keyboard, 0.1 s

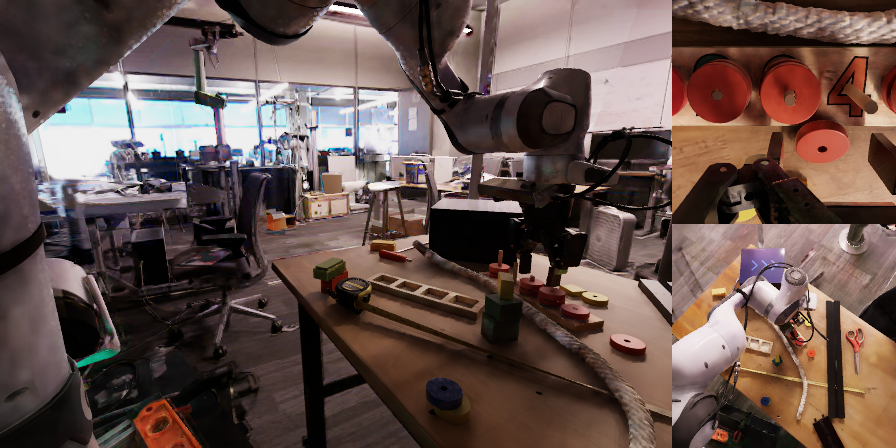R 367 235 572, -2 100 -1, -22 1 98, 57. Camera 265, -1 22 98, 100 3 0

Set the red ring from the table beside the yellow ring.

> x1
